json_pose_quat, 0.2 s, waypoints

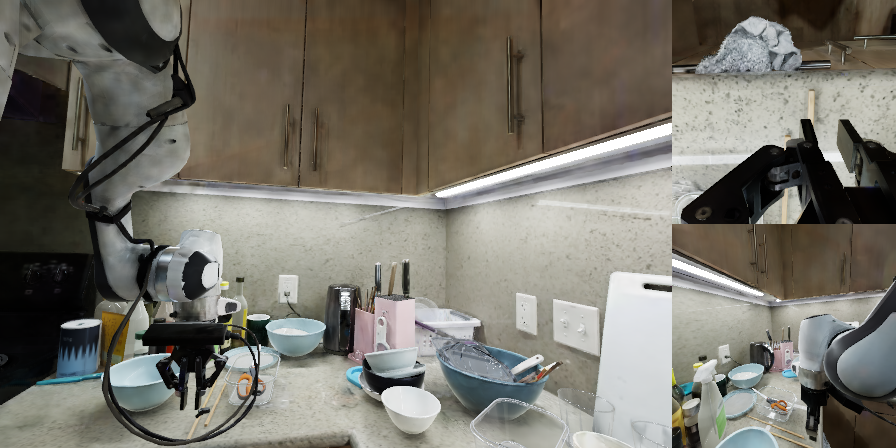R 435 178 72, 0 0 -100, -52 85 0, 23. Camera -26 -315 405, 92 38 6, 38 -93 4
{"arm": {"position": [0.435, 0.178, 0.072], "rotation": [0.002, -0.273, 0.962, 0.001], "gripper": 0.023}}

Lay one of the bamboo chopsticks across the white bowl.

{"arm": {"position": [0.435, 0.177, 0.066], "rotation": [0.001, -0.275, 0.961, 0.000]}}
